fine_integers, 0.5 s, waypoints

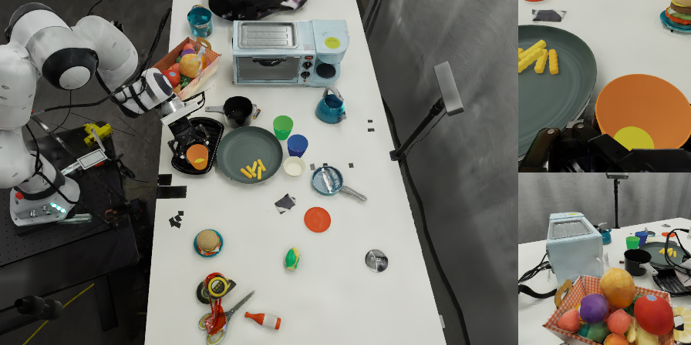R 488 -26 63, 21 -84 -51, -97 -25 0, 81. Camera 447 -711 1207, 17 42 -89, 93 -36 1
48830,-2615,6269,18131,-14106,10364,8121

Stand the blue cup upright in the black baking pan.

48400,-642,9968,18133,-14113,10376,8780
